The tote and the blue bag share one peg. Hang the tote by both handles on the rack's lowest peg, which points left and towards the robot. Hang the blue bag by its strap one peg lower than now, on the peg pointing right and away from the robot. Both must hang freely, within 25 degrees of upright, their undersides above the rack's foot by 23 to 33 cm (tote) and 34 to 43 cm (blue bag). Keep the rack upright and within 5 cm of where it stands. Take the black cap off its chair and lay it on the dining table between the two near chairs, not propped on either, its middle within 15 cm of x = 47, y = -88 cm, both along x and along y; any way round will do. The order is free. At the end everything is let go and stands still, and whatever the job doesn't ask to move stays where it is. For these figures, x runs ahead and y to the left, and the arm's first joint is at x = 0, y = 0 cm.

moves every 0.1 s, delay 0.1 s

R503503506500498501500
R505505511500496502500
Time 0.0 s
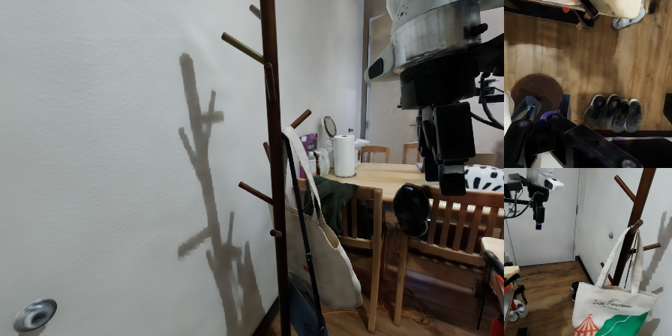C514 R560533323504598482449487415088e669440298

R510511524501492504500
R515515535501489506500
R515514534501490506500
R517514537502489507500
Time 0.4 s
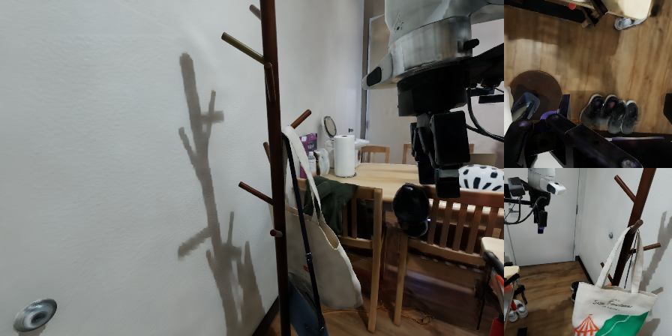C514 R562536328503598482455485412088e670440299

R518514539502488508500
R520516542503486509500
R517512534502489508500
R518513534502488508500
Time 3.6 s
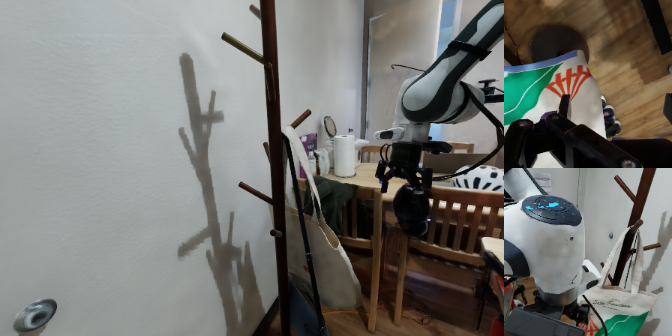C514 R603575405485599495533500406088e651435327

R523518540511495492500
R526519544513495491500
R522516537511496492500
R523517537511496492500
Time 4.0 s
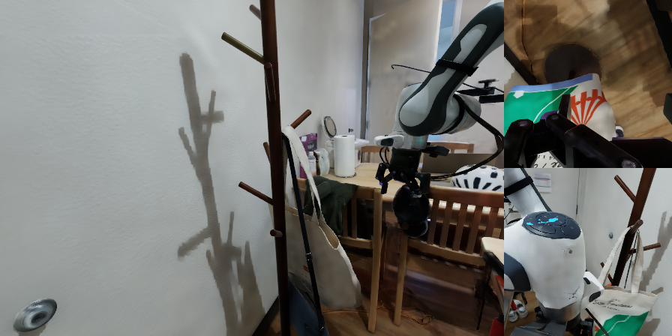C514 R609580414491600504536507407088e643435332

R524518539511495492500
R527520543512495491500
R523516537510496493500
R524517538510497492500
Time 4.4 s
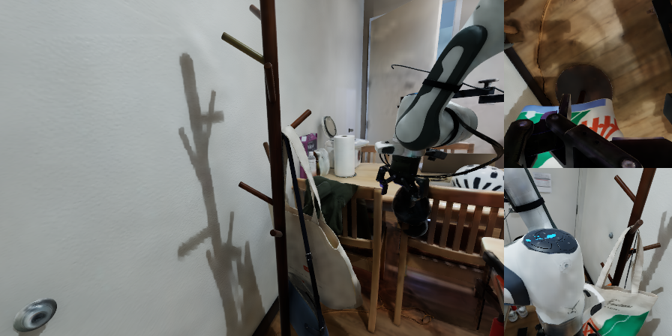C514 R615585423498599515540514409088e633437338

R524517540511496491500
R525519544512496491500
R520515536509497492500
R522514537508497491500
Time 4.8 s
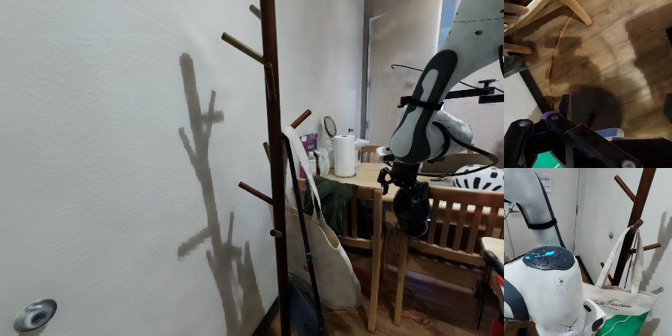C514 R623590432505597525543520412088e624441345

R524510540508496489500
R526509544508496488500
R531505546507495485500
R534501548506495482500
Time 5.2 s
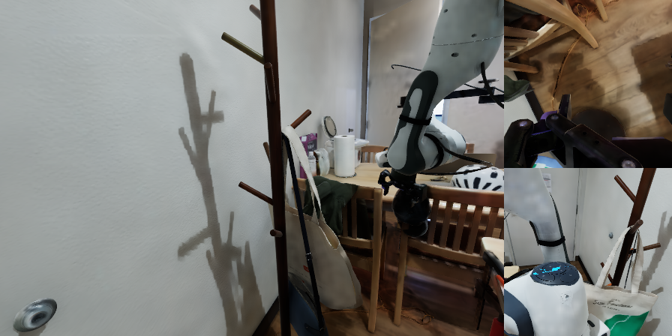C514 R630593441513594531547522414088e616447352

R533498547506495481500
R531495547506495480500
R531495547505495480500
R532494546504495480500
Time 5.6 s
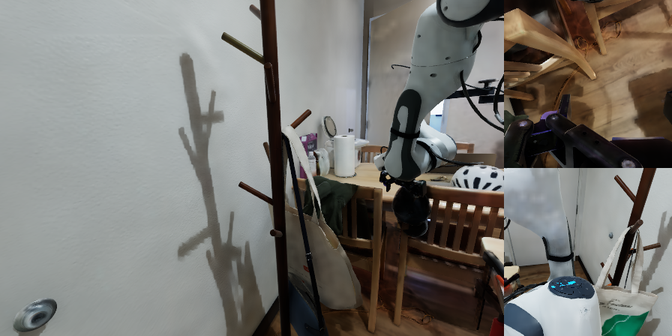C514 R640593452528589536553517417088e605455357

R533494546504496479500
R534493546503496479500
R533493544503497479500
R532493545503498479500
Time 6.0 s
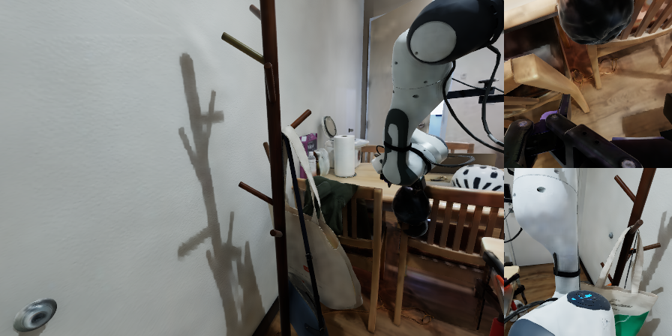C514 R650592463542581541559510420088e595466361

R532493544503498479500
R530494542504498481500
R522496533503499485500
R519496529503500487500
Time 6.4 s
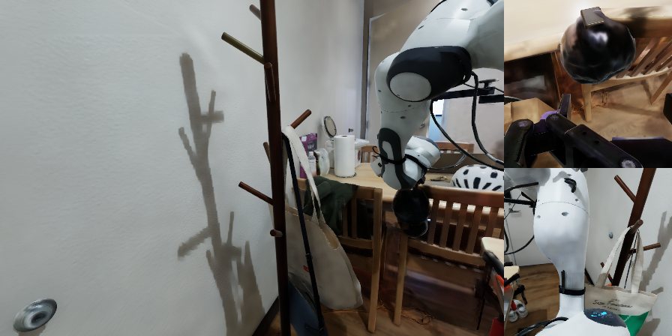C514 R660590473554572544563500422088e588478364

R516496526502500489500
R514494524502500490500
R513494521502500491500
R511495518502501493500
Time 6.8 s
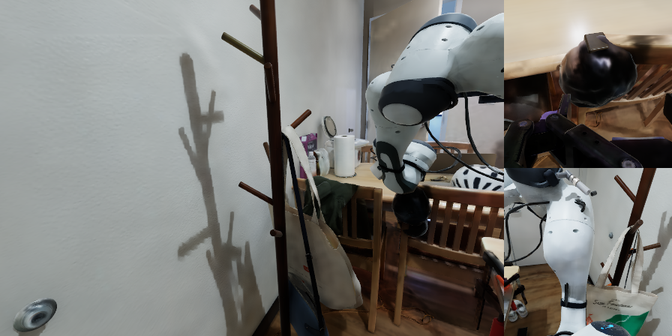C514 R665589479561565546564495423088e584488367

R509496515502501494500
R507497514501501495500
R507497513501501496500
R507497513501501496500
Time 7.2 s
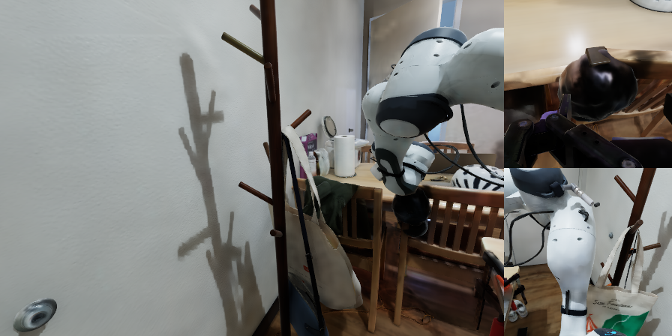C514 R667589482564561547564492424088e583493368

R507496513501502496500
R506497511501502497500
R504498509
R502498507
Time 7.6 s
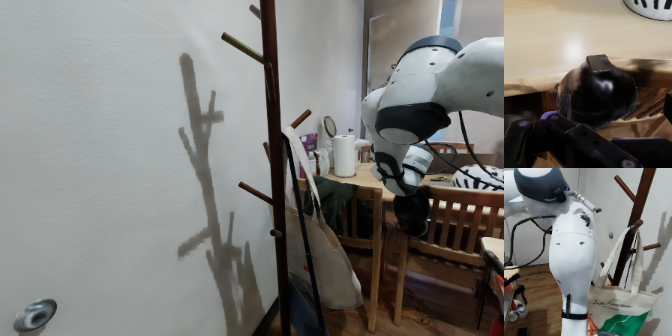C514 R669588484566558548564489424088e582496368

R502498505
R502498505
R501498504
R501499503
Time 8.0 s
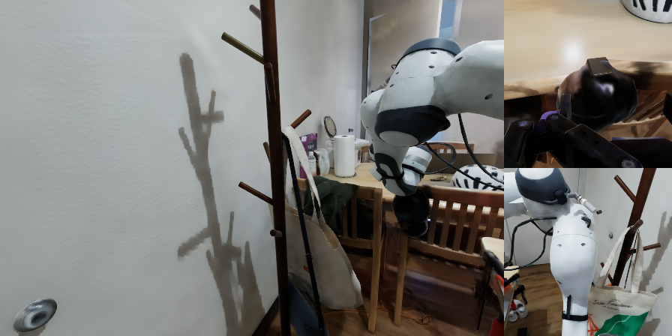C514 R669588485567557547564489424088e582497368

hold
hold
hold
hold
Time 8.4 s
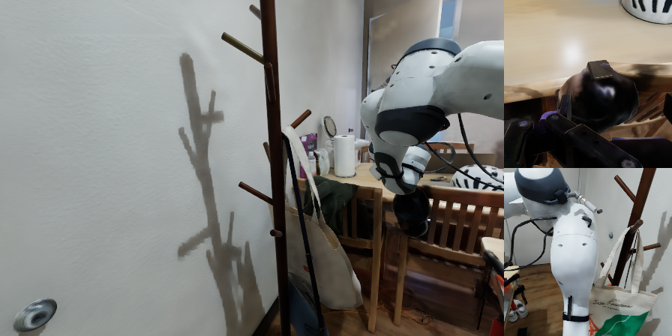C514 R670588486567557547563490423088e583497369

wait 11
R501504501
R504506502
R510513507
R516520511
R522527517
R525529521
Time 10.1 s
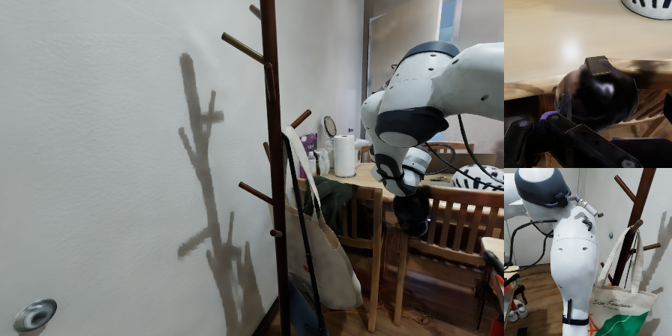C514 R672591486567558546562489423088e584499371

R520524520
R517521520503498500500
R513518518503497500500
R511516517502497501500
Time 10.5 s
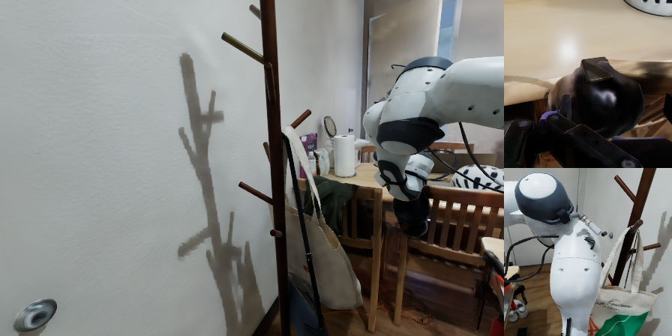C514 R678598489568558545561489422088e589504377

R509513514502498500500
R508511513
R507509513
R506509512
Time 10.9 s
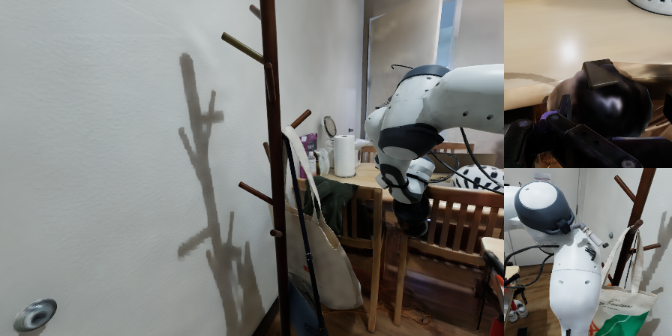C514 R681602492568558545562489422088e591508380

R506509511
R506508509
R506507509
R505507509
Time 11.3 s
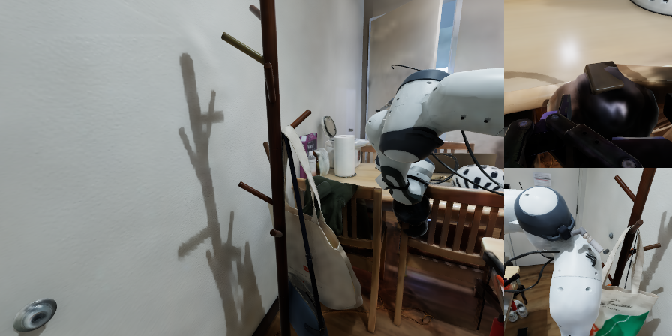C514 R683603493568558545562489422088e593510381

R504506508501498501460
R503505507501498501460
R502504505501498501460
R501503505501498501460
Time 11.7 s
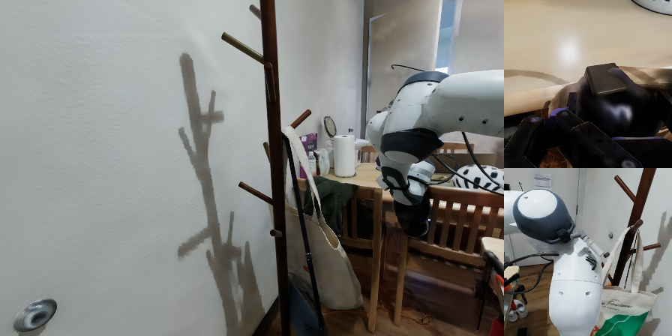C514 R684604494568558545562489422072e594510382

R501503504501498501460
R501504503501498500460
R501504503501498500460
R501504503501498500460
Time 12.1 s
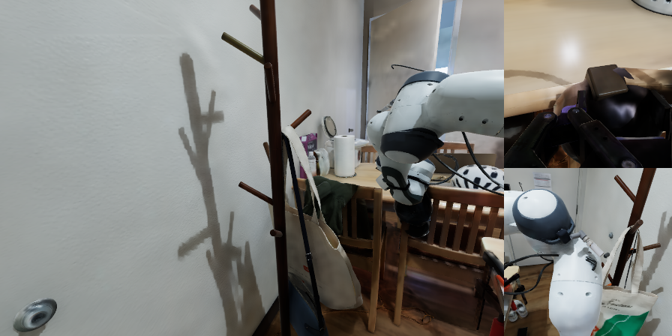C514 R684604495567558546562490422061e594510382

R501504503501498500460
R501504502
R501504502
R501504501
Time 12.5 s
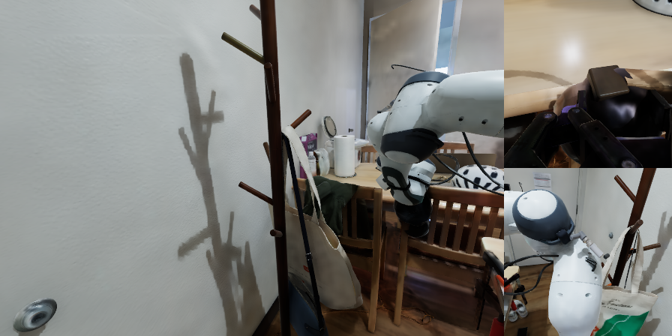C514 R684604495567558547563490423061e594511382

R501504501
R501504501
R501504501
R501503501
R501503501
R501503501
R501503501
R501503501
R501504501
R500500500
R500495500
R498486498501500500490
R496476497501501501490
R491466496504504502490
R486457494507507504490
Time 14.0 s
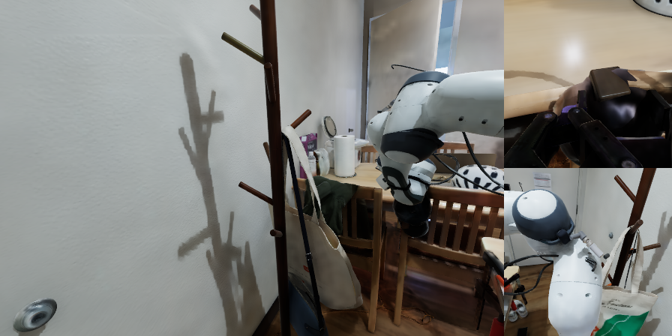C514 R683603496567558548563491423061e594510382

R480454492511511506490
R476457488513515508490
R473461486515518509490
R472465485516519510490
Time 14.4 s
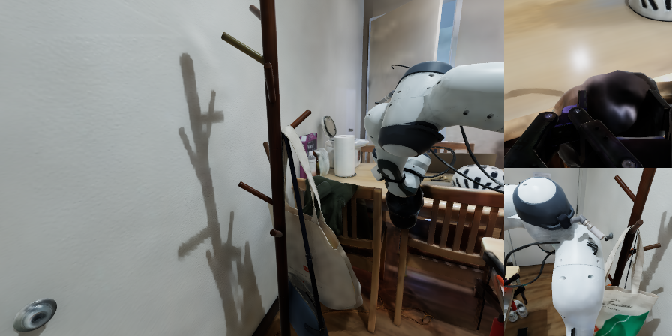C514 R678593498567556549557504418060e590506379

R472467485516520511490
R474467485517520511490
R475467486517520511490
R475467487517520511490
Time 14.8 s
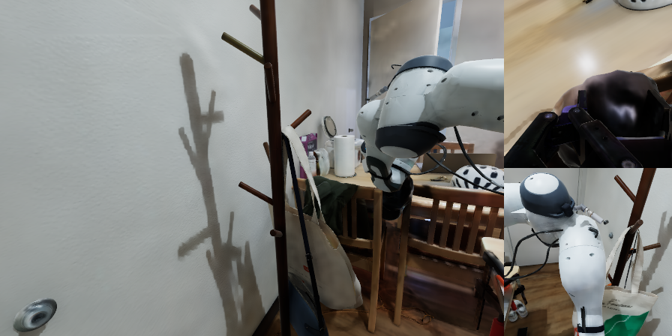C514 R669585497569554547541524412060e584504372

R478470489517521511490
R479472492517520512490
R484478497517520512490
R489483502517520512490
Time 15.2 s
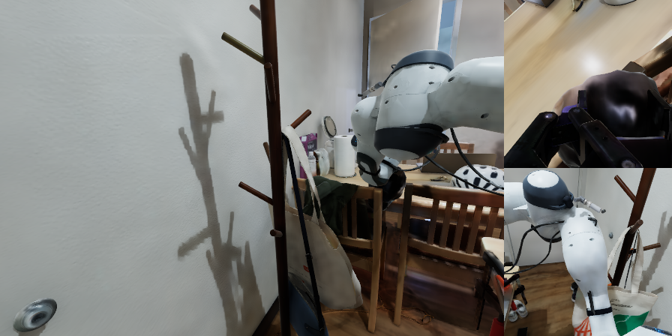C514 R662578496571554544521543412060e579503367

R494489507517520513490
R497493511517519513490
R499496514517519513490
R500498516517519513490
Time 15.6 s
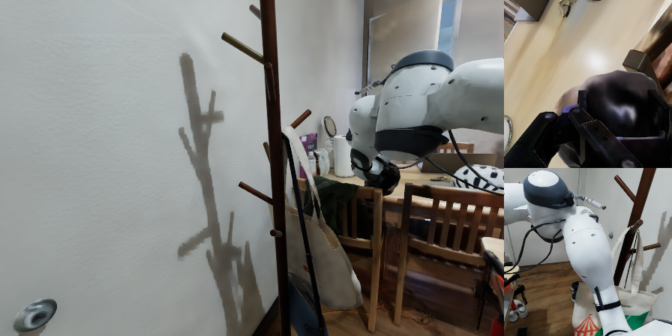C514 R660576498572557540498559419060e579504367

R499498518516519513490
R496498519516518514490
R492498519515518514490
R489499519515518515490
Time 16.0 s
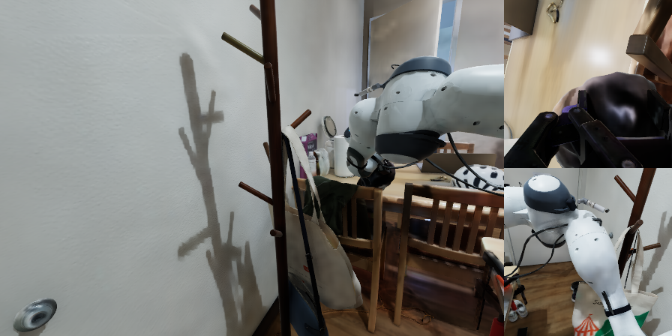C514 R660577503570560537476570433060e582506371

R484500519514518516490
R481500519514517517490
R479501519513517518490
R478501519513517518490
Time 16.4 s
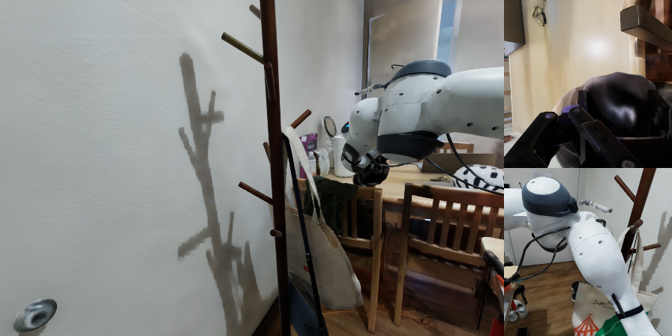C514 R657578508567566535454573450060e585507374

R477503519513516519490
R477504519512516519490
R476506518512516519490
R475507518512516520490
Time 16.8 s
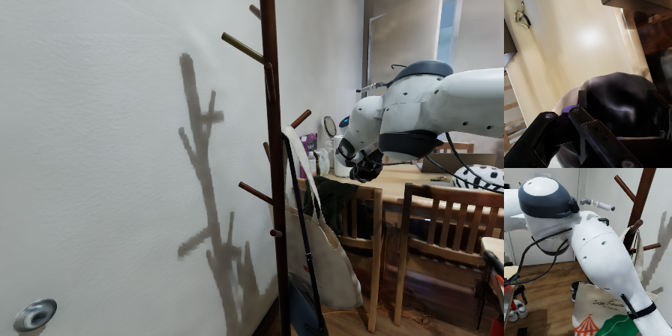C514 R652578514561571535435570470060e589507378

R474507518512516520490
R474507518512516520490
R475507518511516520490
R476507518511515520490
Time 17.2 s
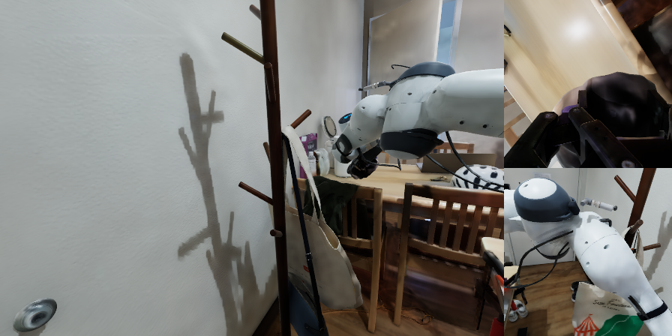C514 R648580519553576537420560491060e593507381

R484511517511515520490
R492514516510516520490
R505519515509517520490
R514522516509517520490
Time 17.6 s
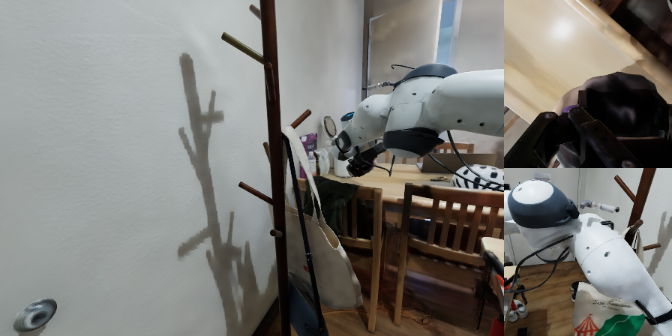C514 R646583524545580539411544512060e597508384

R522525516509517520490
R525527517509516520490
R525527518509516519490
R524527519509516519490
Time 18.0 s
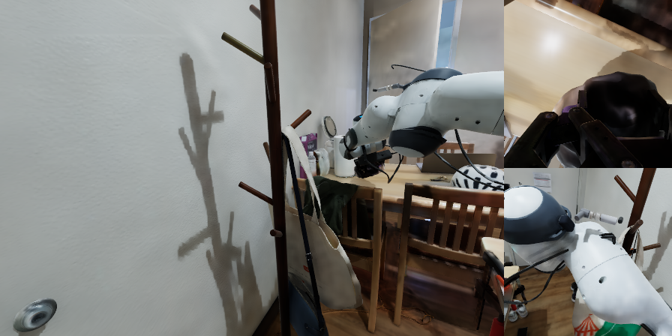C514 R655590527537585538409525533060e606510389

R523527519510516519490
R523528520510516519490
R523528520510516519490
R523528520510516519490
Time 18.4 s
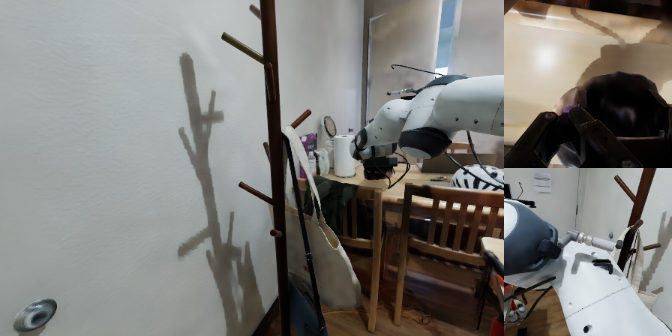C514 R667597530528587540414504552060e617513394

R512521516508510514490
R508521515507508512490
R504520514506507511490
R499518513505506510490
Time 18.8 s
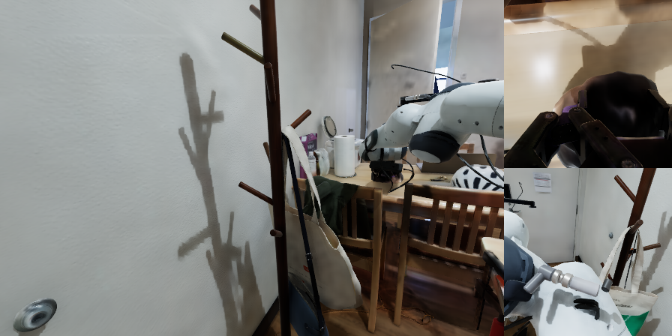C514 R676603533522587543423488563060e628518397

R498520511505505508490
R497520510504503506490
R494520508503502505490e519517501
R492517507502500504490e516513500
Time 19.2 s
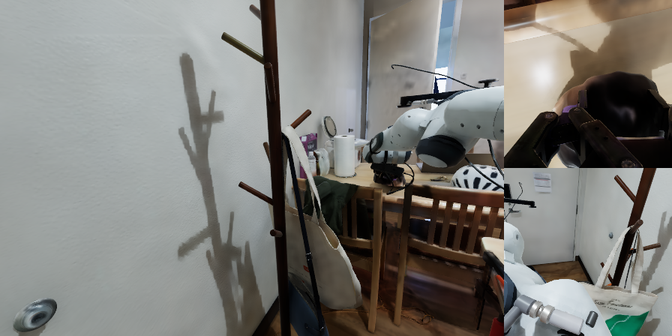C514 R679608535519587545429481568060e634522398

R491515506
R492512505
R491513504
R490514502
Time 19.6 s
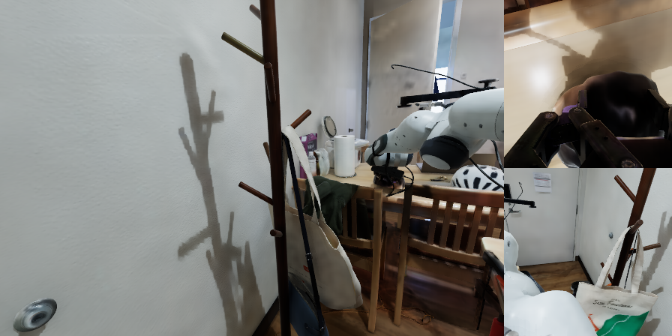C514 R680611536517587546431477568060e638525398

R490515502
R490515501
R490512501
R491509501
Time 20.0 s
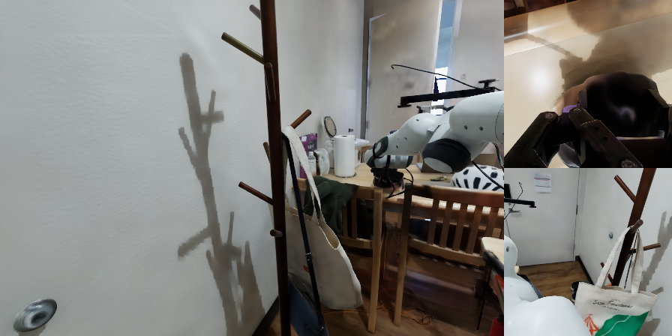C514 R679613537517587546431477568059e639527397

R491507501
R491506501
R491506501
R492506500
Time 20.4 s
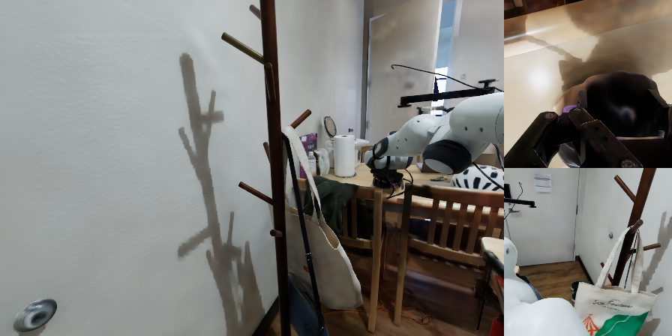C514 R679614537517587547430477568059e639528397

R495505500
R498503500
hold
hold
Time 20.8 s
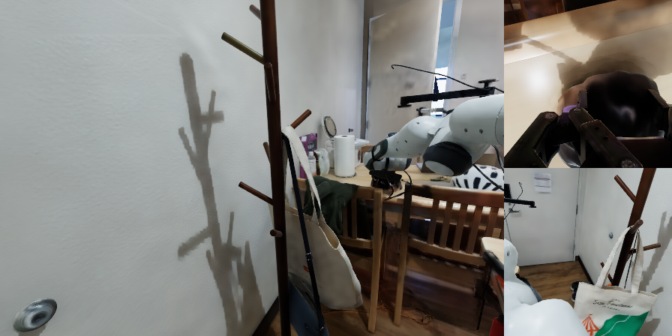C514 R677615537516587547429477567059e639529397

hold
hold
R501500499500501500529
R501500499500501500529
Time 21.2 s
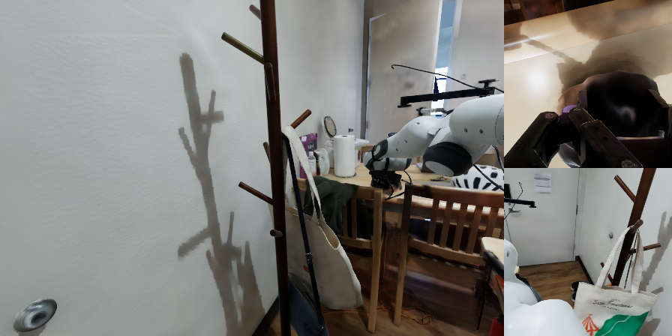C514 R677615537516587547429477567059e639529397

R501500499500500500529
R500500499500500500522
R500500499500500500513
R500500499500500500505
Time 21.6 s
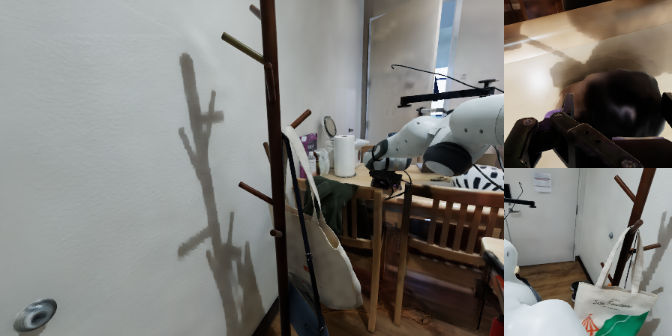C514 R677615537516587547430477567086e639529397

hold
hold
hold
hold
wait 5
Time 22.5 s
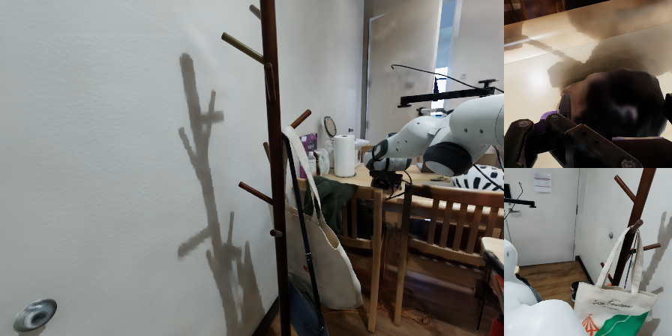C514 R677615537517587547430477567088e639529397

hold
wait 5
R498496497
R496493495
R489487487500499499500
